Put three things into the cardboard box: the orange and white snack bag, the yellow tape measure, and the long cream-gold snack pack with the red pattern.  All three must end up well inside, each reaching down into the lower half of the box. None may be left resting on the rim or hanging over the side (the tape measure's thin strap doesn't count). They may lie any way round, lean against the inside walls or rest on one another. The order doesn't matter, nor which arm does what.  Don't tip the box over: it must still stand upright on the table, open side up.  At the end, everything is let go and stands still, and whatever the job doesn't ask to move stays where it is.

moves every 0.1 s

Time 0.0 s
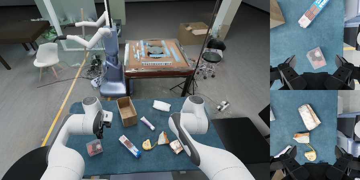C545 R567707356500600500497500400085e565625237 L440708358501600502499502400085e439625238

R495504501500503500500
R491508502500507500500
R484515504500512500500
R481519505500514500500
R477522506500517500500
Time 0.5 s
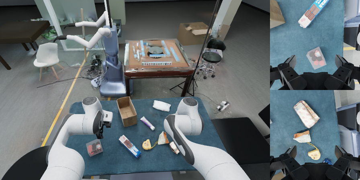C545 R561712357500600500482500402085e563624239 L440708358501600502499502400085e439625238

R475523507500519500500
R474523507500519499500
R474524507500519499500
R474524506501519500500
R475524506501519500500
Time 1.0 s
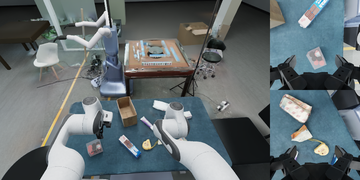C545 R547725359500600500445500416085e559621248 L440708358501600502499502400085e439625238

R475523506500519500500
R474523507500519500500
R474523508500519500500
R475523507500519500500
R474523507500519500500
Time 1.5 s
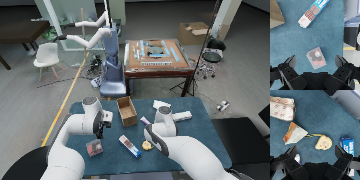C545 R535736361500600500422500438085e556619257 L440708358501600502499502400085e439625238

R474523508500519500500
R474525507500518500500
R475526507500518500500
R485517505501511500500
R488519505501509499500
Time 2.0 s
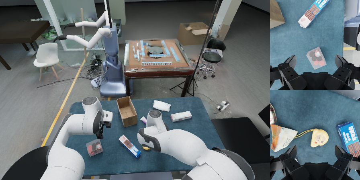C545 R522749363500600500406500466085e554617274 L440708358501600502499502400085e439625238

R489522504500510499500
R485527503500509500500
R490518505500507500500
R496512504501504500500
R496512502
